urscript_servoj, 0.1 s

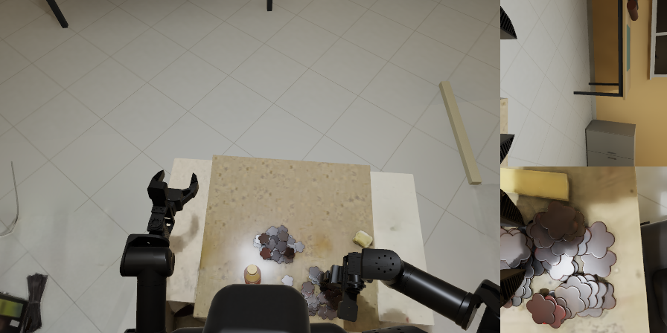R joints -24 -71 61 -117 53 -25 56, 256 -258 25, 5 9 -99, 22 97 10, 47. L joints -2 9 1 -119 8 41 -6, 585 231 241, 96 -15 -25, -15 -99 1, 94. Camera 35 -4 1244, 49 1 -87, -3 -100 -2
servoj([-0.4111, -1.2316, 1.0617, -2.0349, 0.9295, -0.4341, 0.9815]) # right
rq_move(128) # right
servoj([-0.0371, 0.1592, 0.0257, -2.0690, 0.1418, 0.7135, -0.1068]) # left
rq_move(0) # left

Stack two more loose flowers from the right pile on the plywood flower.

servoj([-0.4098, -1.2196, 1.0658, -2.0188, 0.9410, -0.4346, 0.9739]) # right
rq_move(125) # right
